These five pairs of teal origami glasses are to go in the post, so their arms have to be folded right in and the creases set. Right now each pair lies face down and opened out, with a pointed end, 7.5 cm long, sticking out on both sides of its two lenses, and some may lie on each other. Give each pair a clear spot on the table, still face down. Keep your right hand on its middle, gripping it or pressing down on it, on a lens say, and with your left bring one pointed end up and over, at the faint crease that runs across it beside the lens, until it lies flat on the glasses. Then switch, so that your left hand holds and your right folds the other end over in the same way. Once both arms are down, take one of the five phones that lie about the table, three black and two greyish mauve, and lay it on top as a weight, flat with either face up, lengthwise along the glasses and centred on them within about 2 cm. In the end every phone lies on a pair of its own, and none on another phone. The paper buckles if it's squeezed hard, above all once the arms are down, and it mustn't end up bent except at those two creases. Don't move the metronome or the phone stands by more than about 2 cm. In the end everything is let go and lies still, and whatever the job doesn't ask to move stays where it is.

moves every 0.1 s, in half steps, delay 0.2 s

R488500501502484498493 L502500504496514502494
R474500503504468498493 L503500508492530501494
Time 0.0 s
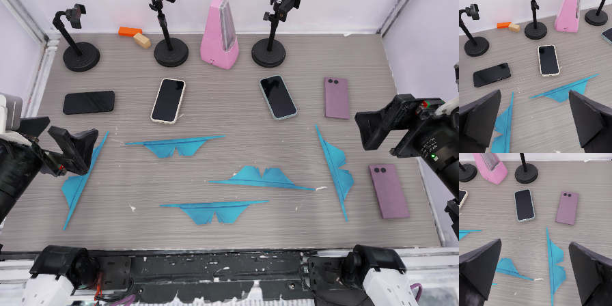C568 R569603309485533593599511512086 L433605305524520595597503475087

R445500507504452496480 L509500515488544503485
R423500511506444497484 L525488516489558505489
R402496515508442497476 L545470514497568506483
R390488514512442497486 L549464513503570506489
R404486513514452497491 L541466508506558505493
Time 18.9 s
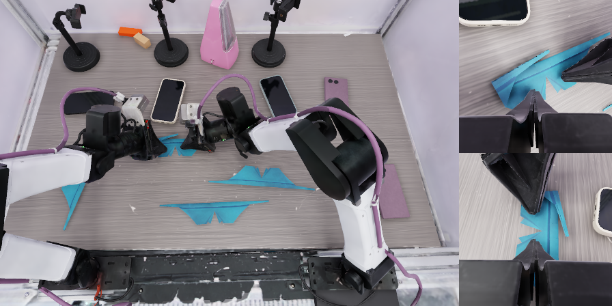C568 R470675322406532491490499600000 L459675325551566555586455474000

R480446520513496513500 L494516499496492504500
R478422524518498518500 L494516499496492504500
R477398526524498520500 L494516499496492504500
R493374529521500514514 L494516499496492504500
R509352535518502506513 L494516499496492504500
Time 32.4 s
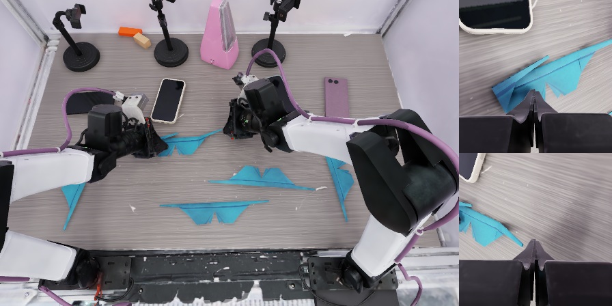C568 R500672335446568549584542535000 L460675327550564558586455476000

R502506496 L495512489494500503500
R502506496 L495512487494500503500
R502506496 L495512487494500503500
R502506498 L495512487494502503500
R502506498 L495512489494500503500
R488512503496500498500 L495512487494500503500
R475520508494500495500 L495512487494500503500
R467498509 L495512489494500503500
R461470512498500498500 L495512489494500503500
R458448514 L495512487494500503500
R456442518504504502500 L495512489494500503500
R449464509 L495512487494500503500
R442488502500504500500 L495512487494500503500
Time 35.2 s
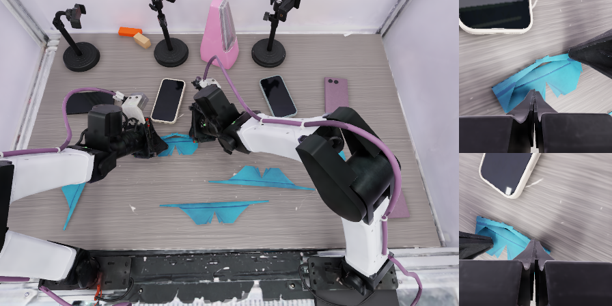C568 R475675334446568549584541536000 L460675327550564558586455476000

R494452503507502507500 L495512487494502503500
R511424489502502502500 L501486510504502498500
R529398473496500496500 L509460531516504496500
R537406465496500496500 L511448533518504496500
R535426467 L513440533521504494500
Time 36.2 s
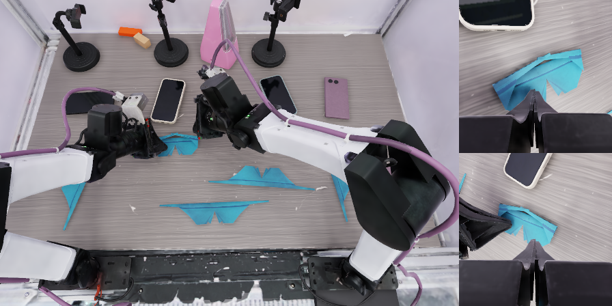C568 R481660328446569548584541535000 L459675326549566557587456477000

R515470491 L518412548535504489500
R515472491 L519408550537504488500
R513480495 L519408550535506487500
R510486497 L521410550535506487500
R508490501 L521414550535506487500
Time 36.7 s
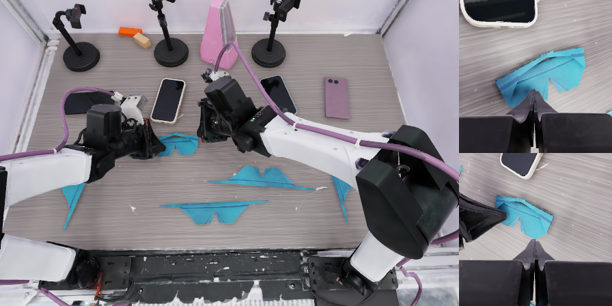C568 R484658326446569548584541535000 L458674326547567558588457478000

R506490501 L523412550535506487500
R506488501 L523412552536506485500
R506488503 L523412552536506485500
R506488503 L521416552535506487500
R504492502 L522428546531506487500
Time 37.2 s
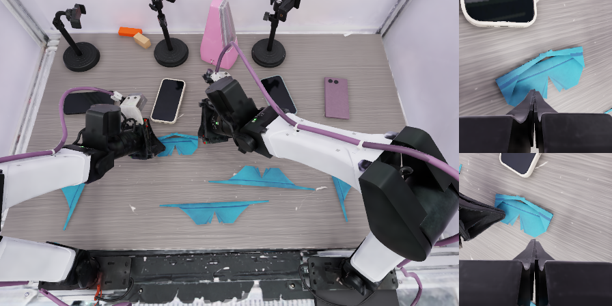C568 R484658325447569548584541535000 L458672326547566559588458477000

R504496502 L518448538523504490500
L512468525515504493500
R502504502 L507484515508502497500
L503494506
hold
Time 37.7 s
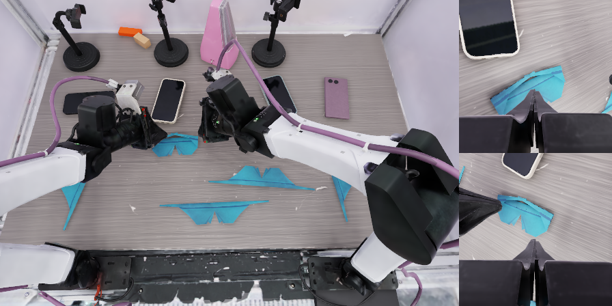C568 R484656325447569549584541535000 L461663331552555565584457469000

L498504500
L496506498
L496508498
L498508496
L498508496
L498508496
L498506498
L498506498
R527502489499502492514 L494500499498508504514
R556502477500504484509 L490494501495518508508
R569502470500506480508 L490490503495524510507
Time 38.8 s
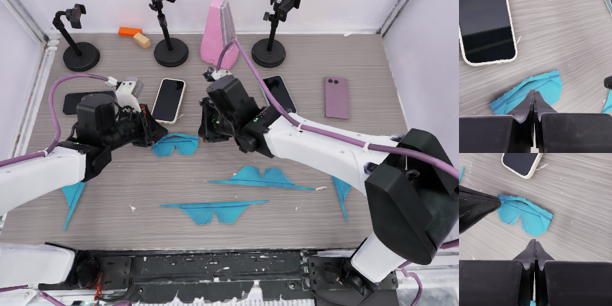C568 R484657325447569549585540535001 L461663332553554566584457468001

R580490465502504482504 L483490506495530512510
R585484470504504484505 L480502500491534513513
R595492469504504484500 L474512496487536515510
R575498477501502486500 L481516488487530511500
R573500475501500486506 L479514488489532511515
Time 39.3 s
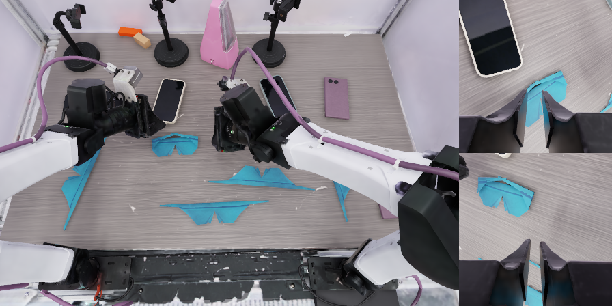C568 R498656318455574550589533531013 L458659337557557559582463456020

R575502473501500486506 L475514490489534513515
R590506464500500484500 L466512499489536515510
R573500473501500488500 L472510497489530511500
R571498475501500488505 L469514491487530511515
R573502471501500488505 L467516489485532513515
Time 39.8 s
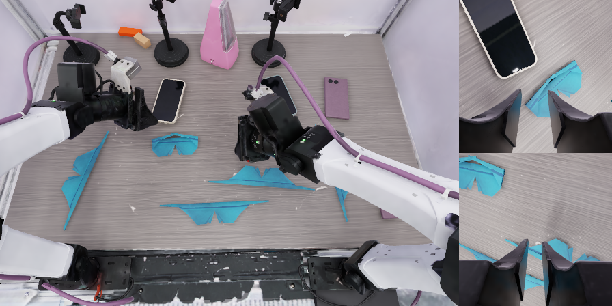C568 R513656313461576552592528528019 L451658341560563549577470444034

R588508462499500486500 L456514496487534515510
R571506469499498488500 L467512493487528511500
R569502468499498488509 L465514487487530511513
R571506467497496488509 L463514486485532511513
R587512456495498485506 L454512496485534513509
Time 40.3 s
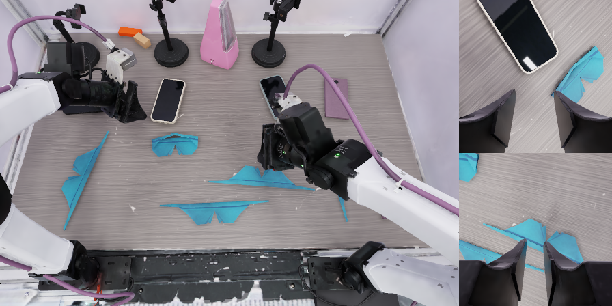C568 R525655309465576554594523527025 L444659344560571538571476434052

R570510462495496487500 L463510490485526509500
R566508460495494487500 L461512484485526511515
R568512458493494487500 L462512482483528512515
R581516451493496487500 L450512493485530515510
R562514458493494489500 L455514490485524513500
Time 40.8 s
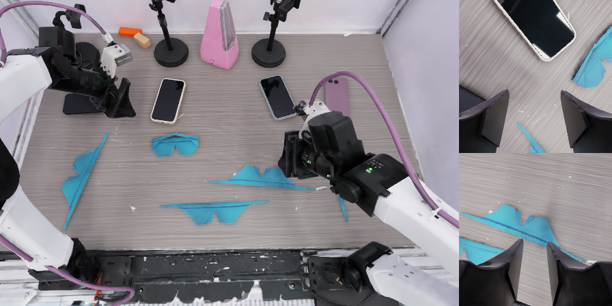C568 R540654304472578557596517523031 L436659348558576528562481423076

R560514458493492491500 L452518481482524516510
R562520456491492489500 L452518481482524518510
R579524449491494489500 L445514491484528523508
R559520455491492491500 L453516485484522517500
R555522455491490491500 L452518479482522518500
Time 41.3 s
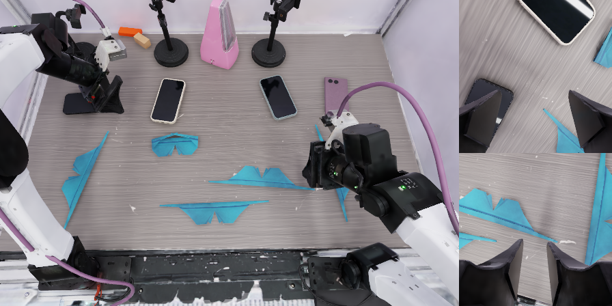C568 R555655298480579558598512519031 L427659354553582520551488415086

R555530453491488489500 L452518477480522520500
R567538448491490489500 L447516487482524522500
R552532457491492491500 L458516482482520518500
R540540462493488491500 L456520476480520520500
R533554465493488489500 L454522474480522522500
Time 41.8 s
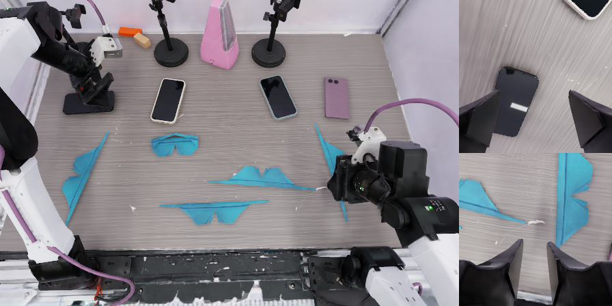C568 R571658292489580559599505512031 L418660359545588514541494409086

R540568464493492489500 L452522481482524524500
R530548477497494492500 L462520476482518518500
R511538493501490494500 L458524474482522522500
R497534508504486498500 L456526476483524527500
R493536507502488500500 L460524480484522525500
